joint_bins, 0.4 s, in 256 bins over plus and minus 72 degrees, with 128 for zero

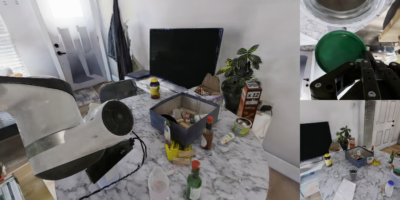R joints 49 -60 -98 -164 -26 130 -101, 279 31 203, -4 77 -64, -100 -3 3, 3. Camera 170 -426 572, 65 60 -48, 64 -76 -8

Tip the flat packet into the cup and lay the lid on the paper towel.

146 150 156 122 125 155 168 0
